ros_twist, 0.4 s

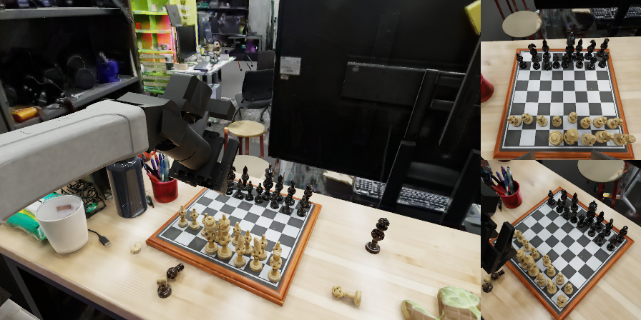R 349 -14 230, 72 -3 -69, -4 -100 0, 66. Camera -73 -256 566, 81 33 -49, 39 -92 3

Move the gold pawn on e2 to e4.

twist: {linear: {x: 0.112, y: -0.054, z: -0.126}, angular: {x: 0.09, y: 0.62, z: -0.27}}
gripper: {position: 0.042}
